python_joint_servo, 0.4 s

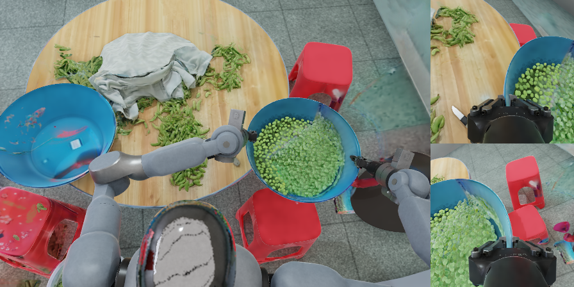R joints 6 -4 -58 92 106 -29 -4, 487 -531 117, 62 16 -76, -11 -95 -29, 11. L joints 0 -78 40 -93 -115 25 -72, 553 -152 137, 54 -32 -78, -25 -94 21, 9. Camera -28 -30 1206, 44 1 -90, 6 -100 2
right.servo_j([0.099, -0.071, -1.016, 1.598, 1.853, -0.504, -0.066])
right.gripper.move(0.011)
left.servo_j([0.007, -1.369, 0.701, -1.628, -2.009, 0.443, -1.258])
left.gripper.move(0.009)

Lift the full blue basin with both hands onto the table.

right.servo_j([0.148, 0.076, -0.966, 1.520, 1.857, -0.587, -0.017])
right.gripper.move(0.000)
left.servo_j([-0.100, -1.304, 0.746, -1.551, -2.088, 0.435, -1.178])
left.gripper.move(0.000)
